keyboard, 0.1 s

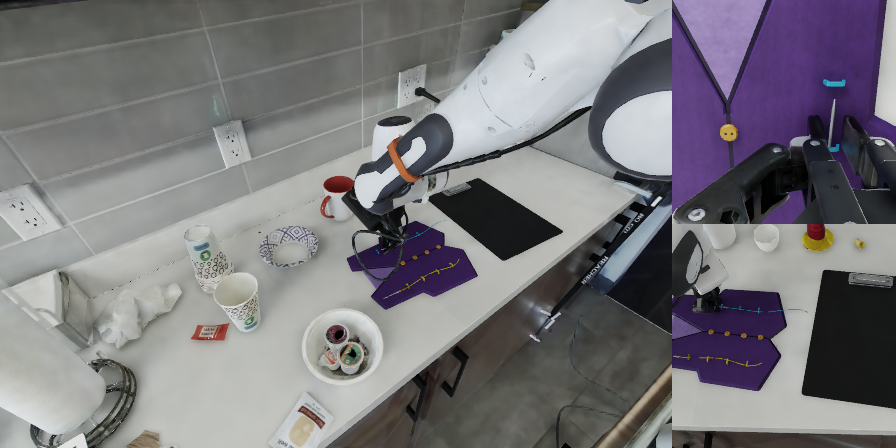R 99 613 618, 0 100 0, -45 0 89, 18. Camera 631, -4 65 76, 100 6 0

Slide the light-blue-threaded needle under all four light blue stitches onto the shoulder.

> r1 x18
